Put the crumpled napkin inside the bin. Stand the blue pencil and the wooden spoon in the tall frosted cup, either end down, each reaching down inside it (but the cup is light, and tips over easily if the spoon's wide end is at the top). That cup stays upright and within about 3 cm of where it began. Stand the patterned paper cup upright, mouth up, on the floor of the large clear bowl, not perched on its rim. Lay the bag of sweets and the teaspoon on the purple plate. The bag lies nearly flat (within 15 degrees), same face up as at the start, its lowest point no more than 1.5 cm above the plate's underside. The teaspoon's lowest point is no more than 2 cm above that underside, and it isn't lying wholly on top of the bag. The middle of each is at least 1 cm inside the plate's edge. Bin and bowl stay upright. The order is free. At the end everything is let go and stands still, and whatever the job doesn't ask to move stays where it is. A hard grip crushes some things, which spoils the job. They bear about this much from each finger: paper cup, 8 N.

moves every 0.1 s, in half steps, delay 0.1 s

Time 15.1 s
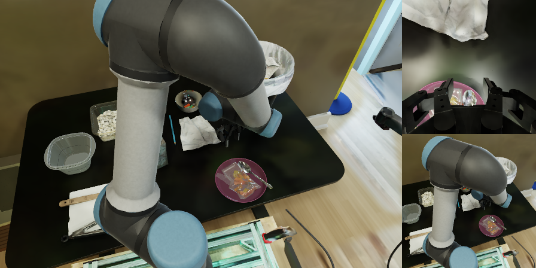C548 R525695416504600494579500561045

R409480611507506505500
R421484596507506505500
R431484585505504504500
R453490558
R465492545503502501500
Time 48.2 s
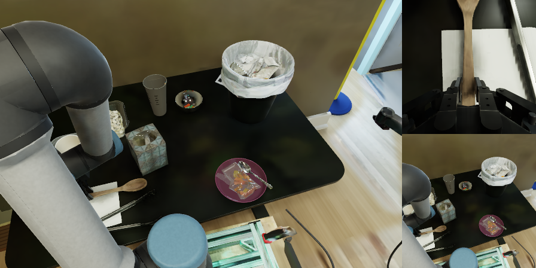C548 R405708364520598506526501403019

R518370549531544516490
R524360560535552520490
R526354565540558522490
R528354564539558523490
R529354566541558524490
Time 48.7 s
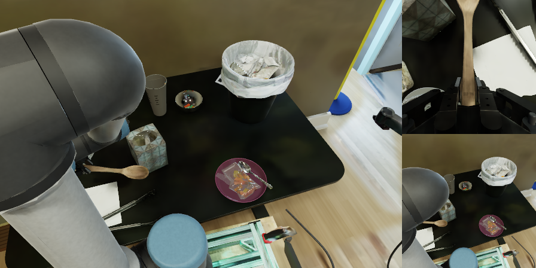C548 R410678376512596526485528405019

R534356570541558524490
R537364582543562523490
R540370592541564524490
R547382606544564525490
R551392613545564527490
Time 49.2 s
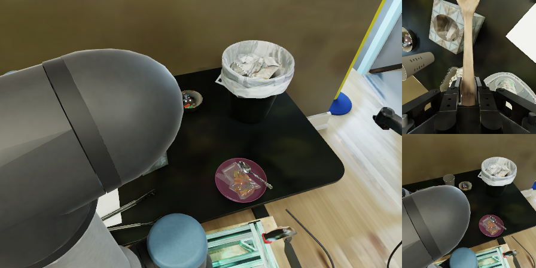C548 R419649395514585550438547437019

R559410625545564527490
R562422630544564525490
R565442637543560523490
R566452639540560522490
R567462641539558523490
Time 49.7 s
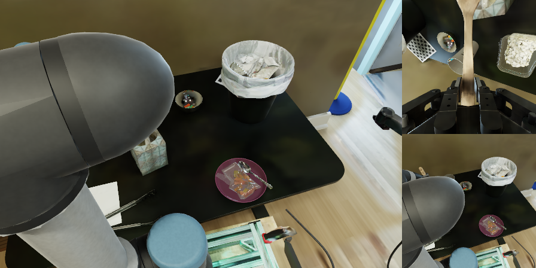C548 R433633424528569567411545491019

R568464643539558523490
R568466643540558522490
R570466642540558522490
R569466640540558522490
R568468638540556522490
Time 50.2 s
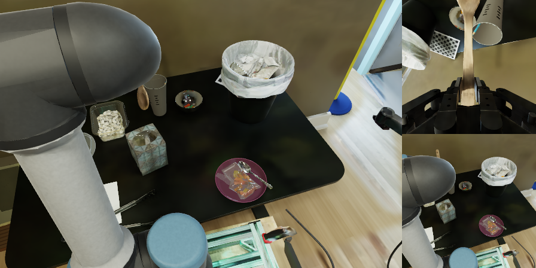C548 R448626456549555568413524544019

R560470622535550520490
R552474606529544517490
R538482575520532512490
R528488555515522508490
R513494525509510504490
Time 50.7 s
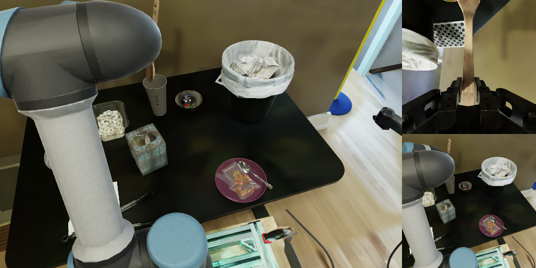C548 R459621477563548561430502571019

R505496511505504502490
hold
hold
hold
hold
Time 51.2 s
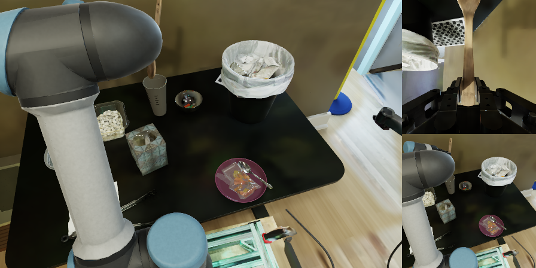C548 R459621479564547561431500572019

R501516502
R501536502
R501570502
R500590500
R500606500
R502610499
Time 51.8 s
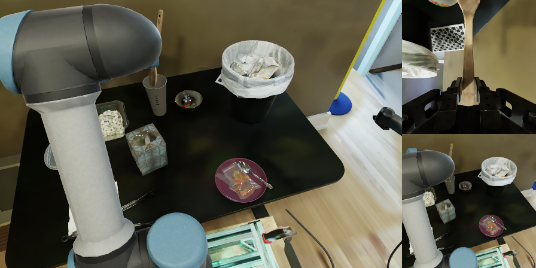C548 R459636479564547561431500572019

R502612499
R502612499
R500600500
R499590498
R499568498
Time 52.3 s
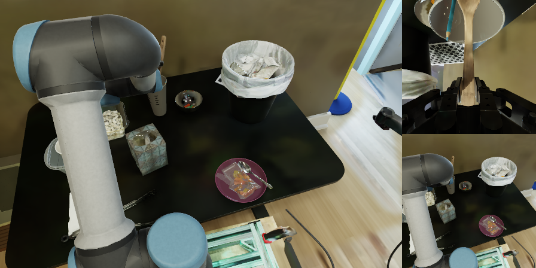C548 R459659479564547561431500573019

R499552498
R500538500
R500534500
R500520500
R500508500
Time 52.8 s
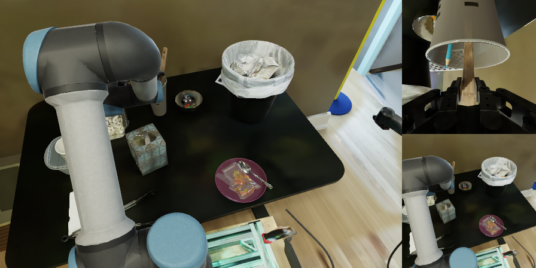C548 R460668479564547561431500573019

hold
hold
R498500501500500500523
R498500501498500501523
R500500500498500501523
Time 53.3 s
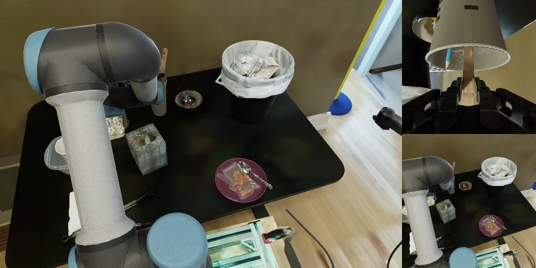C548 R459668479564547561431500573027

R500500500500500500515
R488484490
R477470478
R458444461
R448426450
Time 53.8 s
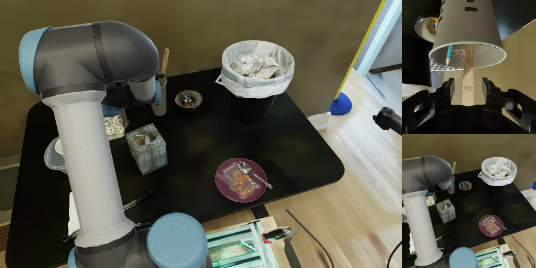C548 R456664476564547561431500573042

R445414449500500500540
R451412453500500500540
R465432466500500500540
R474448475500500500531
R487476488500500500518
